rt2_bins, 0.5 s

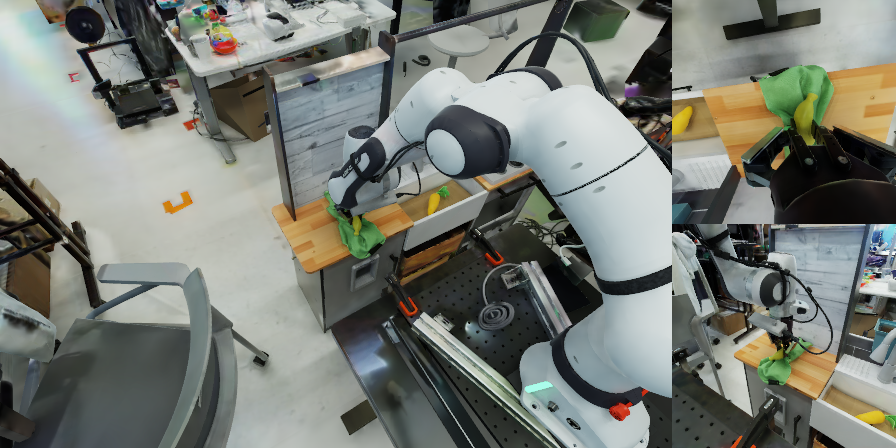R 641 63 49, -1 0 -100, 10 100 0, 25. Camera 39 464 960, 53 -29 -79, -48 -88 0

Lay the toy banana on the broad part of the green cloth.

0 128 128 126 128 128 128 254
